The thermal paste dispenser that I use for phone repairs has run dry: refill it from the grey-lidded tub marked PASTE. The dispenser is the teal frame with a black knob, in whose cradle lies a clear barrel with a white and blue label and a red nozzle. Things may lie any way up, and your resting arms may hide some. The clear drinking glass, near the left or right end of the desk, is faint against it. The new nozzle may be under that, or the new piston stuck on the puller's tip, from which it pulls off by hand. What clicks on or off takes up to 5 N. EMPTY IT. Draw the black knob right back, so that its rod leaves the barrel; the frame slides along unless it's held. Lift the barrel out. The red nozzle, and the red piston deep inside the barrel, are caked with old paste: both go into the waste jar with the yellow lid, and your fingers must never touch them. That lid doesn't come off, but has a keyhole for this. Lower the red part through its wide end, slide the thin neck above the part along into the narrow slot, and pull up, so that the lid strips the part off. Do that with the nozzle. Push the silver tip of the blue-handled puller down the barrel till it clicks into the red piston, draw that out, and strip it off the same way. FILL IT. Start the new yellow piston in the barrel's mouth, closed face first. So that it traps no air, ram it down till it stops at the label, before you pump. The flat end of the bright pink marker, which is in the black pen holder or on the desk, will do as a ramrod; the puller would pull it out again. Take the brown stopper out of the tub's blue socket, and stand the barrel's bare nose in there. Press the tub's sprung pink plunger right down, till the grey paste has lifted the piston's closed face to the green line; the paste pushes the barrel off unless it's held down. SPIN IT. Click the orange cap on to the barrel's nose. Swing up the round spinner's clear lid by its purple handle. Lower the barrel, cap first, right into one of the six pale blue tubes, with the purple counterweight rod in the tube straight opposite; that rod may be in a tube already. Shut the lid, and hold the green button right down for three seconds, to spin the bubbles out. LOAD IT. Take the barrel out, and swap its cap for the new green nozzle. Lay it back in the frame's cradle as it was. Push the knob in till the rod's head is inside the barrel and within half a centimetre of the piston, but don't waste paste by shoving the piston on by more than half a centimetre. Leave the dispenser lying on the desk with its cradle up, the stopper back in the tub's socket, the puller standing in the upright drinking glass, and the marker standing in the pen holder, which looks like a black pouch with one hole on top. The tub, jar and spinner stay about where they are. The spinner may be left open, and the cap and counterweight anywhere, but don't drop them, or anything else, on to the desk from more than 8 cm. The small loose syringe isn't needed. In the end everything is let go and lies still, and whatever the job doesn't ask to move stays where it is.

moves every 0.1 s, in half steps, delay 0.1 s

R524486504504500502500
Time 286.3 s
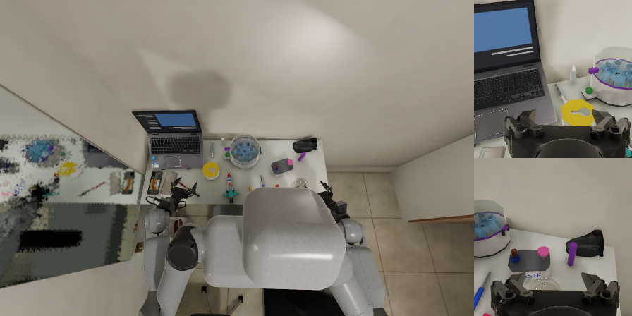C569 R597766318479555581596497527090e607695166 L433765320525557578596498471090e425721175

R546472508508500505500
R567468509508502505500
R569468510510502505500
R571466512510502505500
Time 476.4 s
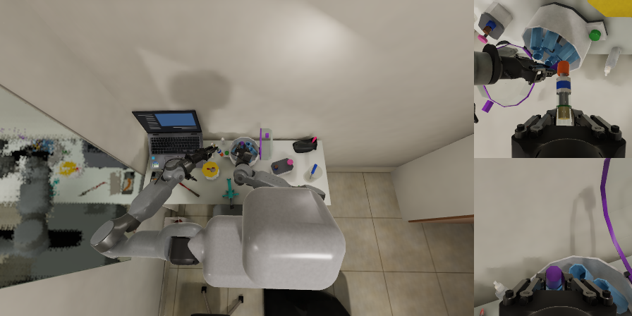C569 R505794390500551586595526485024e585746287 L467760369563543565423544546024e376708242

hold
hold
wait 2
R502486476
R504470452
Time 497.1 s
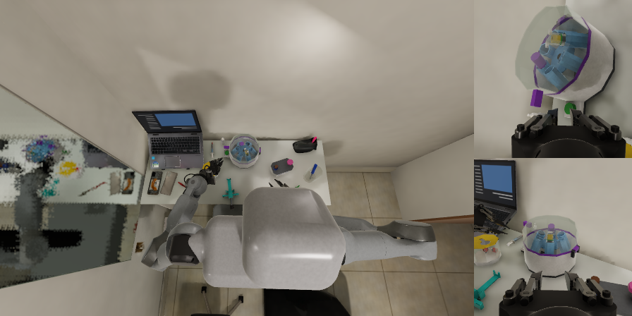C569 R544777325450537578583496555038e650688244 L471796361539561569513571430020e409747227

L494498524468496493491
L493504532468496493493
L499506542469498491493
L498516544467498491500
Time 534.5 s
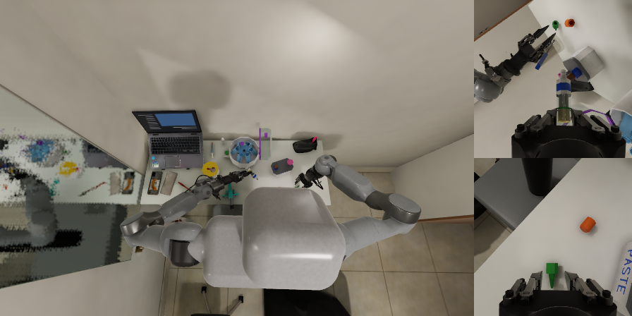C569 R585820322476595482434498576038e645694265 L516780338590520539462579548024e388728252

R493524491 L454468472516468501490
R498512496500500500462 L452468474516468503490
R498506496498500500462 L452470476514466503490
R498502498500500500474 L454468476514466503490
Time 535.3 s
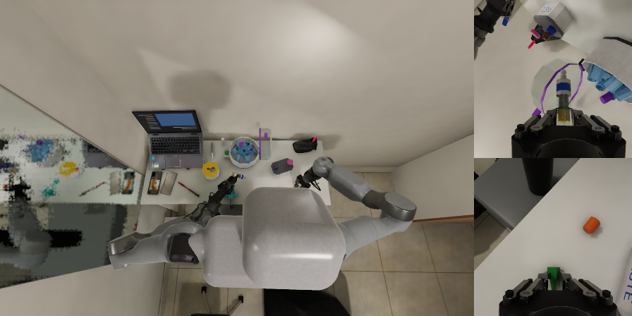C569 R584825321476595481434498575019e644696266 L495769331560511579436567539024e382720232

R492450497
R469448510499508508490
R445458516499516516490 Le510510471
R443470511497516518490 Le513512463
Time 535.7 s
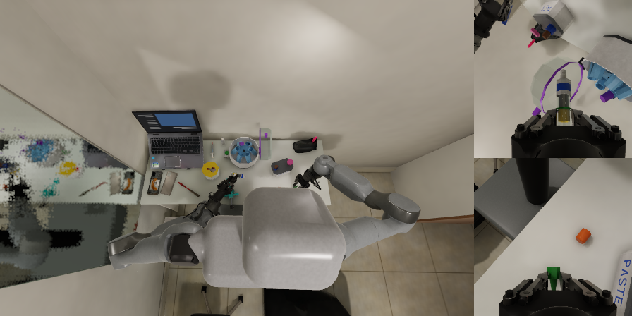C569 R581818320472594480436498577019e645694265 L495769331560511579436567539024e382720232

R443474513497514518490
R437474513495516518490
R439478511495516518490
R437480511497514518490 Le515510463
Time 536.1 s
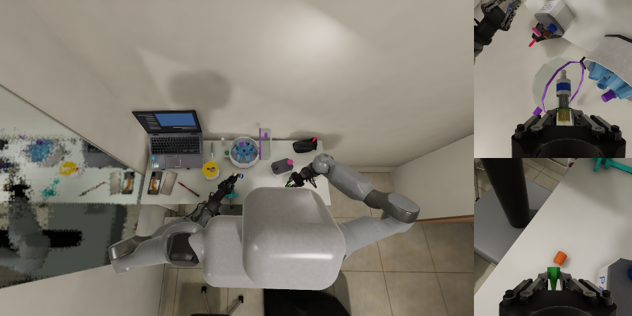C569 R566811323456588481448493585019e645695266 L495768331560510580437567539024e384721228

R435478509495516518490 Le517512459
R437478507495514518490
R437478507495514518490
R433478509494516520490
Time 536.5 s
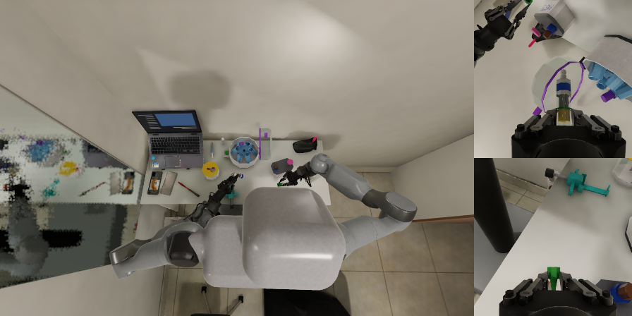C569 R553807324443580483460491591019e644697267 L495768331560510579437567539024e386722224

R437480507497514518490 Le517510467
R437480505495514518490 Le519512463
R431476505494516520490 L496502500
R435478507495514518490
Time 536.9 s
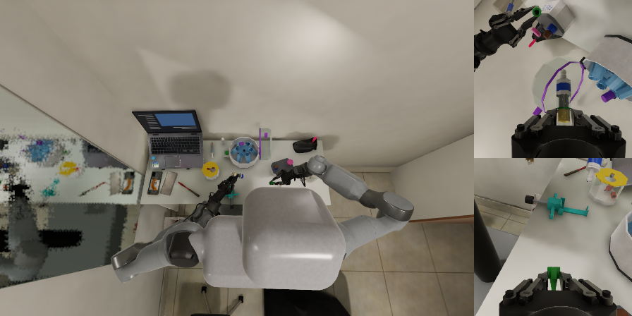C569 R542803326432573487470490595019e643698267 L495768331560510579437567539024e387723221

R436478503495514518490
R431476507495516518490 Le514508473
R438478503495514518490 Le516510471
R435478505495514518490
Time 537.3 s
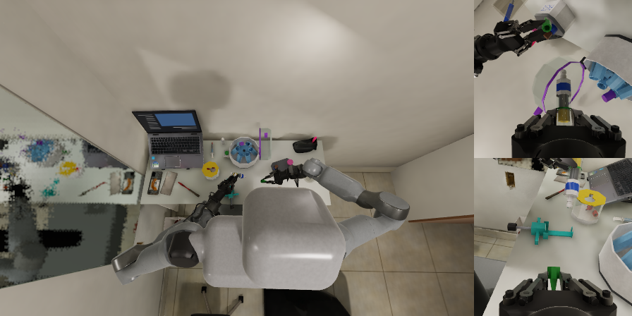C569 R527797328421561494485491598019e642702268 L495768331560510579437567539024e388724219

R433478505495514518490
R438478501495512518490
R462486499497508510490
R472486500498504506490 Le514508477
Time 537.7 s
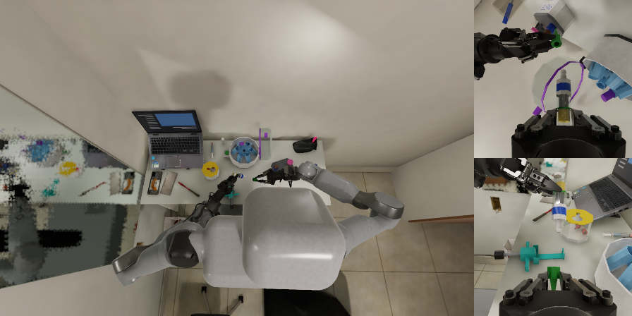C569 R516793330415552500496493600019e640705269 L495768331560510579436566539024e389724217

R470482504498504506490 Le514508477
R469480506500504506490
R474484502500502506490
R478486500500502504490
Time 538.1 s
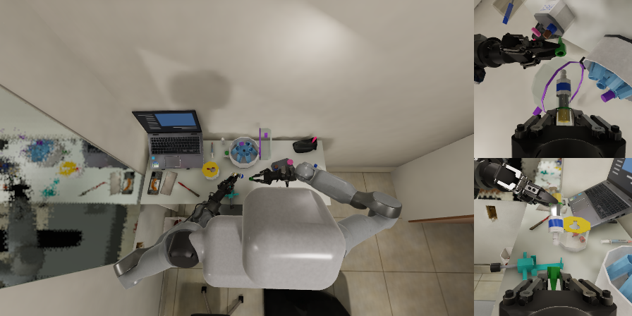C569 R511791330413549501499495600019e640706269 L495768331560510579437567539024e391725215

R482490501500502504490
R486490501
R488490503500502502490 Le511506485
R488490503 Le511506485
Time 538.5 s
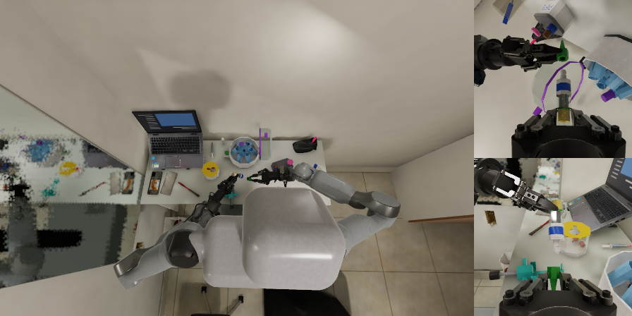C569 R508789330412547502500495600019e639707270 L495768331560510579437566539024e391725215

R486490501500502504490
R488492503
R494494502
R496494502
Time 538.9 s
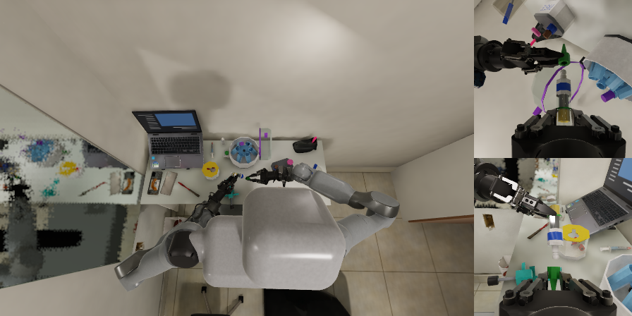C569 R506788330411546503501496600019e639708270 L495768331560510579437567539024e392726213

R498496502
R500496502
R500498504
R500498504
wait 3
R500494502
R500490504500500498490
R496488502
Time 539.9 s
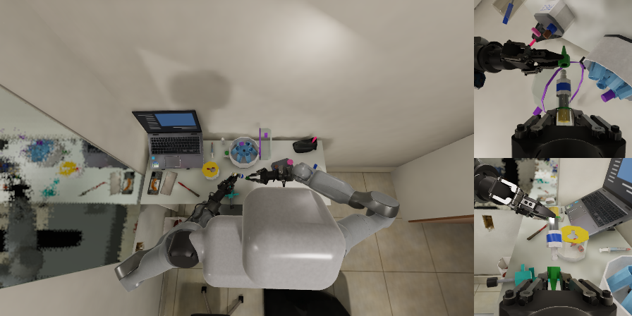C569 R506787331411546503502496600019e639708270 L495768331560510579437567539024e392726213

R494486504
R496492502
R496494502
R494492502
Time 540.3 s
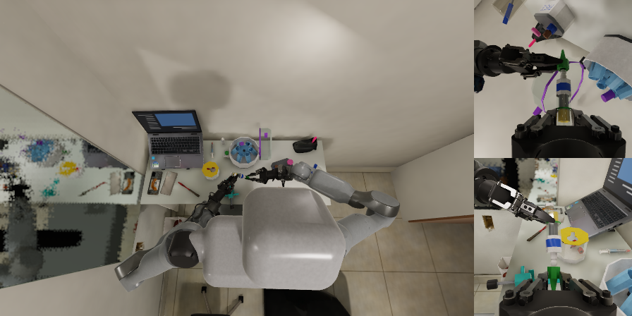C569 R505786331411546503501496600019e639707271 L495768331560510579437567539024e392726213

R494492502
R492490501
R490490501
R488488501
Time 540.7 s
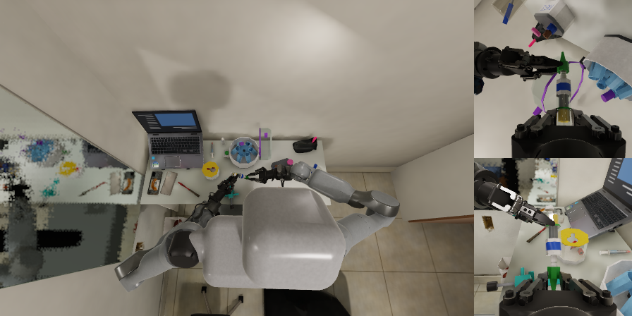C569 R504785331412546503502496600019e639707271 L495768331560510579437567539024e392726213

R492492499
R490490499
R488488499
R488488499
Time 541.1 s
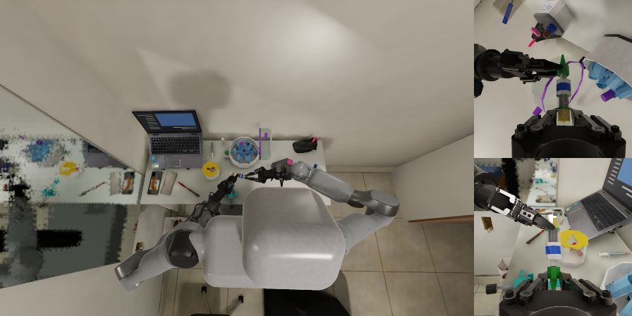C569 R503783331412547504502496600019e638708272 L495768331560510579436566539024e392726213

R490490499
R492492499
R492492499
R492492499
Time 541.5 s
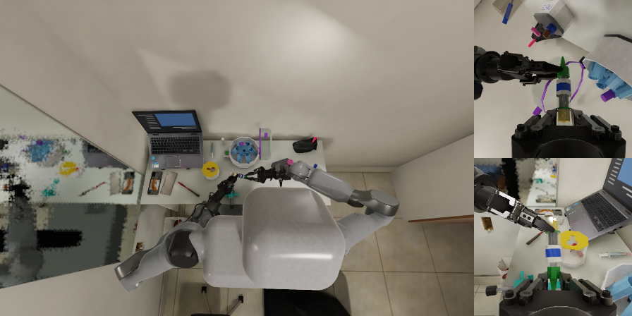C569 R502783331412547503502496600019e638708272 L495768331560510579436566539024e392726213

R492492499
R494492498
R494492498
R494492498
R494492498
R494492498502500502519
R494492498502500502519
R496494498500498500516
R504504502500500498505
R502504504
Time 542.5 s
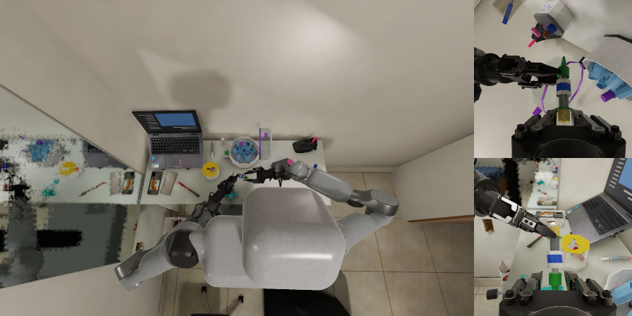C569 R501781331411546503501495600037e638708272 L495768331560510579436566539024e392726213

R502504500
R502504498
R526488498
R548474498
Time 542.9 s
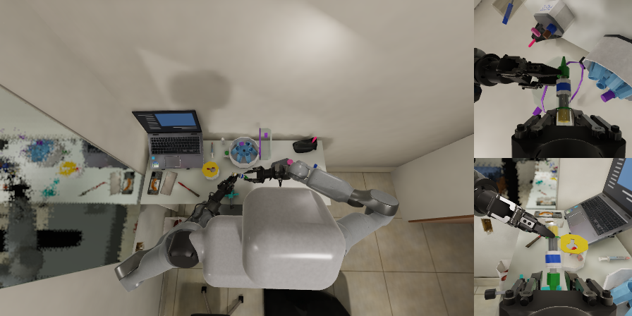C569 R501781331411546503501495600037e639707271 L495768331560510579436567539024e392726213

R546482474500500496500 L492502499495500492490
R530494448500498494500 L484502499491502485490
R516502447 L482504501493502491490
R502522450498496496500 L478506502493500489490
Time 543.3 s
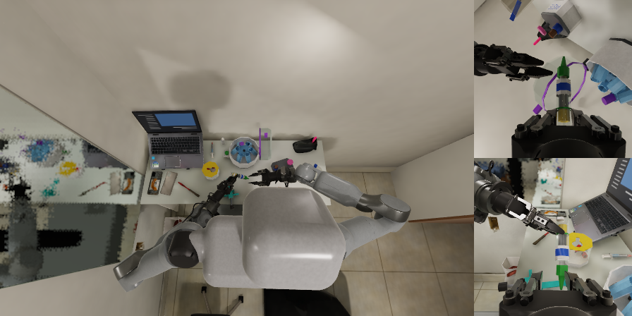C569 R508778324412548502500495600037e643702266 L494768331561509578442572537024e391725213

R488538447500494494500 L476506500489502481490e494490494
R479544436498494494500 L470510502487502481490
R483526459496496496500 L478506504493500489490
R482534469496494496500 L480506502493500489490
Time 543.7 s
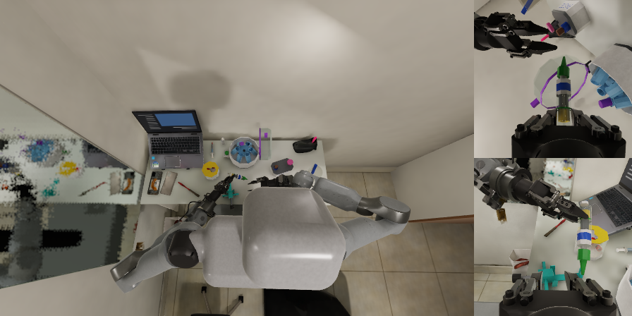C569 R506785315414551500497495600037e643703265 L490769331563507577452581532024e390723212

R480552472500494494500 L478506500487502483490
R475564464498492494500 L472510500487502481490
R482538472498494496500 L482506503493502489490
R483542493498496496494 L484508501493502489490
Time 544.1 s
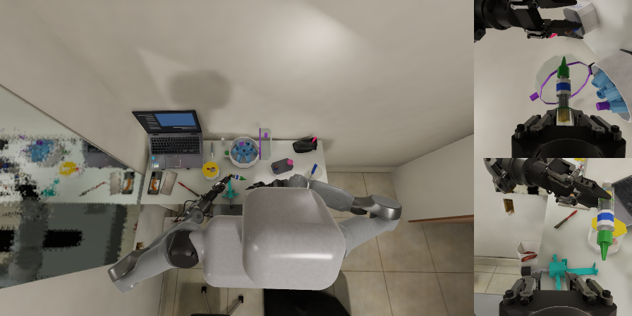C569 R503794309416555496492495600037e640708268 L486770331565505576463589527024e389721213

R482560503498496494494 L480504502489502483490
R478574498499494492500 L476510502487500481490
R482544497500494496500 L484508501493500489490
R485540509498496498500 L486508501493500489490
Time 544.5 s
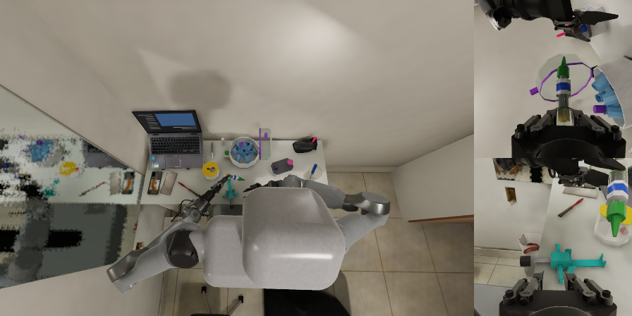C569 R500805309419558493489496599032e635714272 L483771330567502575474594521024e388721213

R486554523498496496500 L484506501489500481490
R483566531500494494500 L480508502488500479490
R484538519 L486506503493500487490
R491510509 L484508503491500483490
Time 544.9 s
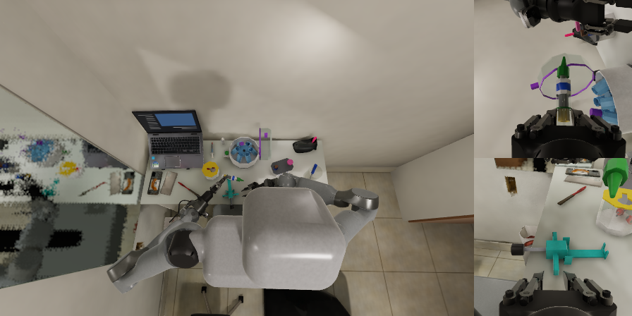C569 R498815313421561491486497599032e630719277 L481772330567499574486598514024e388721213

L480508502484502473490
L476512504480502468490
L476512504482500469490
L478514502482498469490
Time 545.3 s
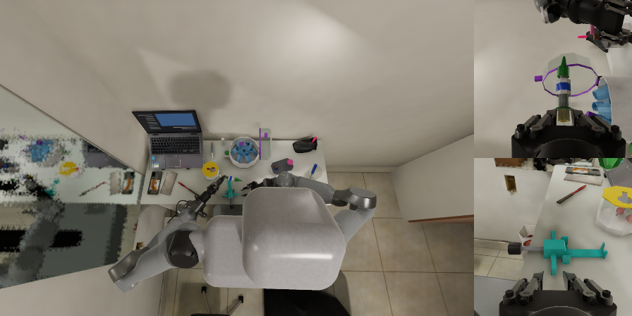C569 R497816314421561490486497599032e628720278 L478774330568494573504600504024e389722213

L480516500480500468490
L482514501478500468490
L482514503480498470490
L486514501480496470490
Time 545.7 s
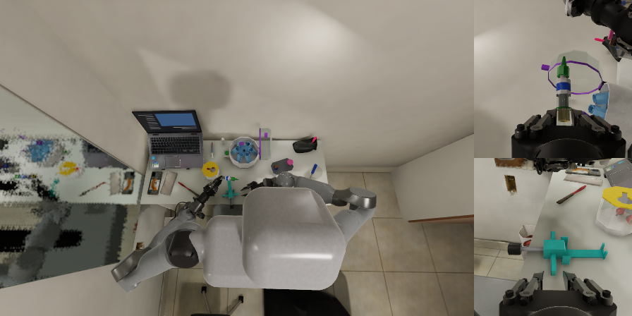C569 R497816314421561490485497599032e628720278 L474777329565488575531594488024e391724213

L486516501478496468490
L488516499478496468490
L488516499478496470490
L490516499478496472490
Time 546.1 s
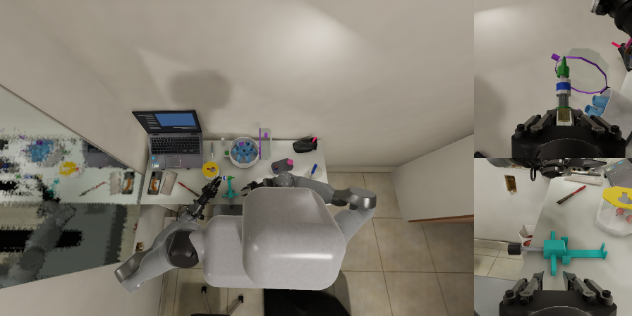C569 R497816314421561490485497599032e628720278 L471780329559485579553581475024e393726212

L492518497476496472490
L494518496474494472490
L496518496474492472490
L498514496476492472490e489492509
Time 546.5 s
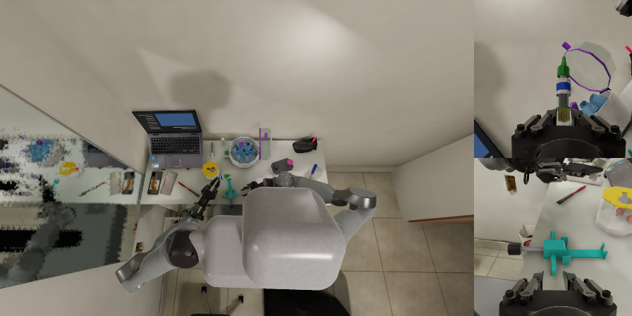C569 R497816314421561490485497599032e628720278 L469784329553488584569563465024e393726211

L500514496476492474490e485490511
L502514496474494476490
L504512496474492476490
L502514494472490478490
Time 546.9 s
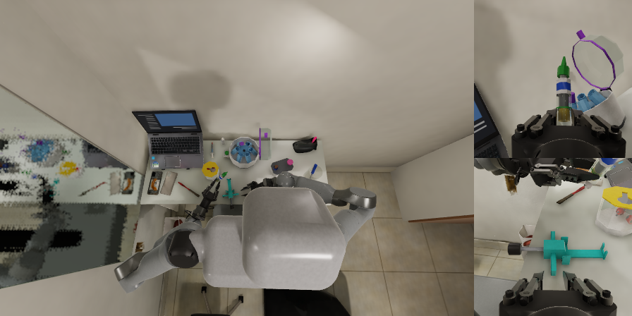C569 R497816314421561490485497599032e628720278 L469788328544495589583541461024e392725212

L504516494472490478490
L506514496472490480490
L508516497469490482490
L510514495469488482490
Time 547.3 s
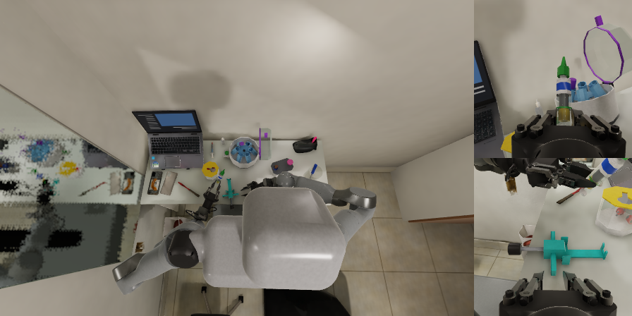C569 R497816314421561490485497599032e628720278 L469792327537507593590521462024e391723211

L510512495469488483490
L512514495469488485490
L514512497469488487490e507502487
L516512497469486487490e513508483
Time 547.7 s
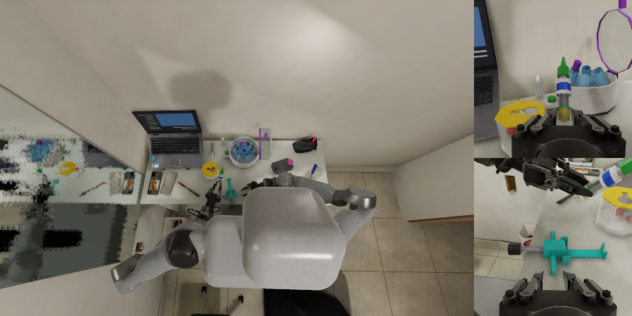C569 R497816314421561490485497599032e628720278 L470798325529528592595500470024e391722210

L514510499469484487490
L514510501469484491490
L516508503468486493490
L518506505468486493490
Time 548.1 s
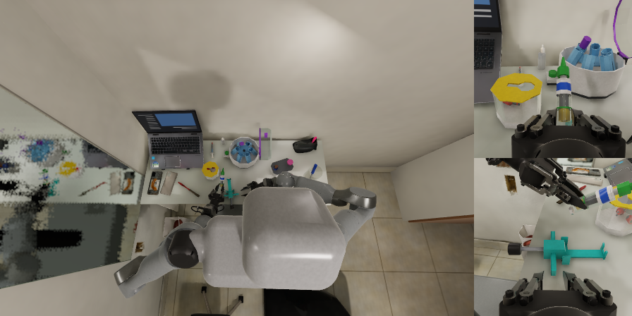C569 R497816314421561490485497599032e628720278 L473803323521550584598488483024e394725208

L518508505470484496490
L523508508470484498490e558558497
L526512506468484499490
L527510508470484500490
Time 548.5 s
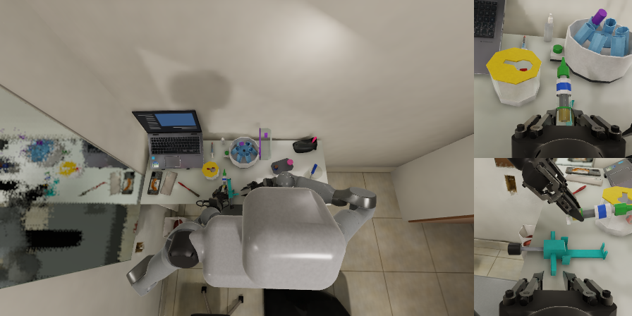C569 R497816314421561490485497599032e628720278 L477808321513570571599484498024e403735208

L529510508470486500490
L517504509482492501490e525536542
L509506513494496500490e490514547
L504518502494498502490
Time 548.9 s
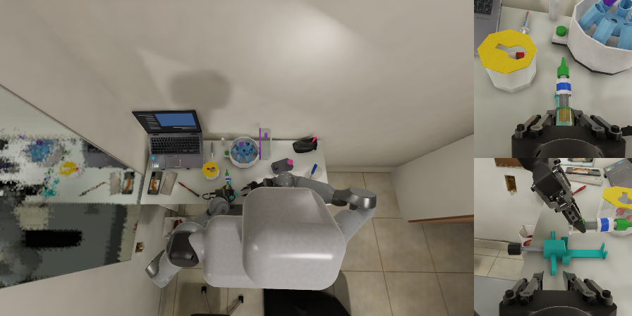C569 R497816314421561490485497599032e628720278 L481810321507581558598485509024e415746213

L508520499492496501490
L506516500492498501490e489506537
L506514502e472498548
L500510506498500502490
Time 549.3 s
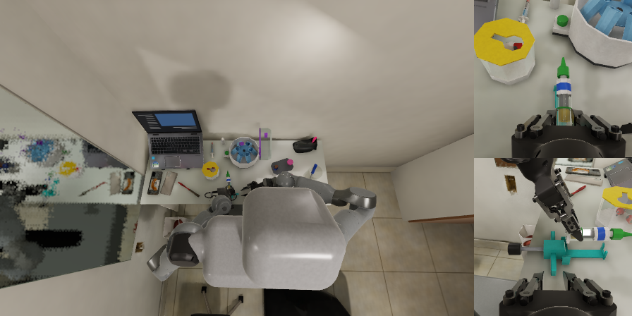C569 R497816314421561490485497599032e628720278 L483813321506584554598486512024e414748218

L504512498494498500490
L504512500e487500535
L502508504496498502490e477496542
L496504504
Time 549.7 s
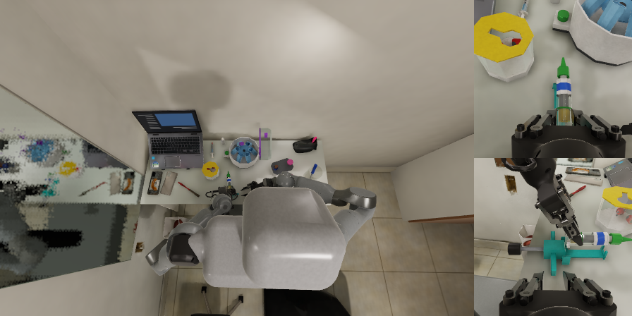C569 R497816314421561490485497599032e628720278 L484816320505586551598486514024e412748223

L502500504
hold
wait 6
L500504498
L498508498
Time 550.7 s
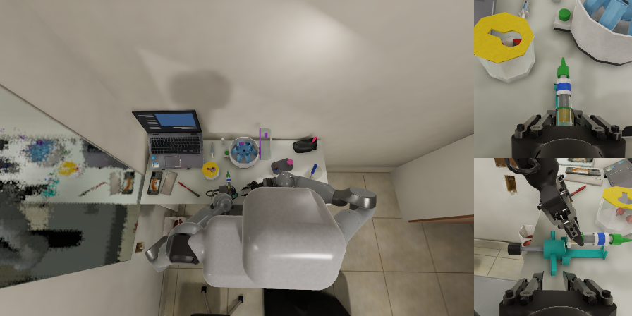C569 R497816314421561490485497599032e628720278 L483816321504586550598487514024e410748227

L498512498e481490517
L498512498e476488520
L500512500
L500508498
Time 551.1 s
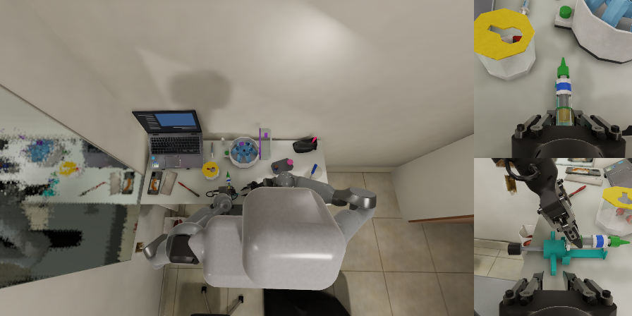C569 R497816314421561490485497599032e628720278 L483818321504586550598487514024e408746229

L500508498
L500510500e487494513
L500514500e487492515
L500508500
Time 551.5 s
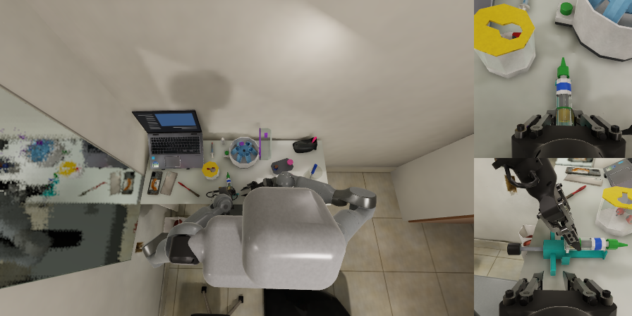C569 R497816314421561490485497599032e628720278 L483820320504586550598487514024e407746231

L502508498
L500510500
L500512500
L500508500
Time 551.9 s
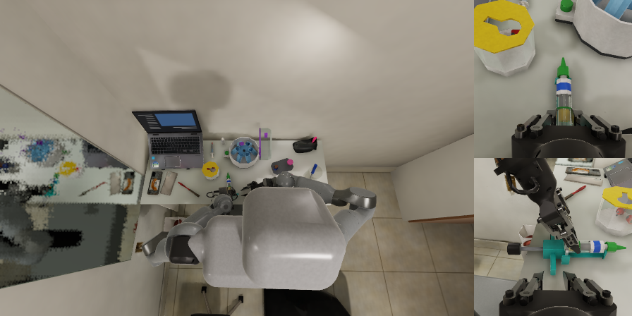C569 R497816314421561490485497599032e628720278 L483822320504586550598487514024e406746232

L502508502
L502510504e495498510
L502506502e495498508
L500500500
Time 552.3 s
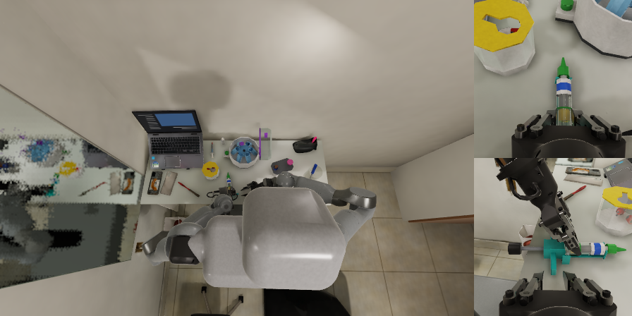C569 R497816314421561490485497599032e628720278 L483823321504586551598487514024e406746233

L500500500
hold
hold
hold
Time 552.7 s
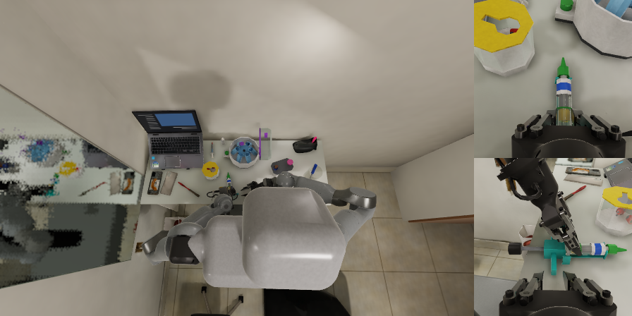C569 R497816314421561490485497599032e628720278 L483823321504586551598487514024e406746233

L500500500500500500516
R498500500 L500500500500500500516
L500500500500500500513
hold
hold
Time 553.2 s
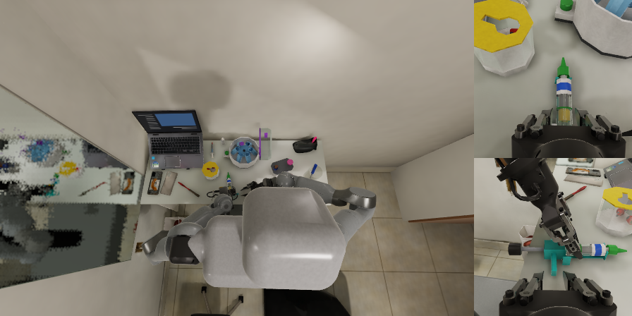C569 R497816314421561490485497599032e628720278 L483823321504586551598487514037e406746233

hold
L500476500
L500450500
L505432492501506490500
L505430482497512482500
